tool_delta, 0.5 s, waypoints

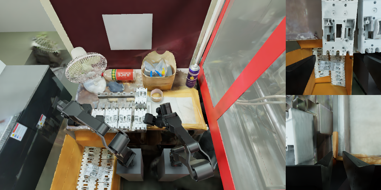R 34 921 375, -52 79 32, 83 56 -3, 16. L -315 820 327, 4 99 17, 100 -3 -6, 80. Camera 978, -2 85 53, 100 2 0

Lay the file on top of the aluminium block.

R499500438493500501529 L500500500500500500501
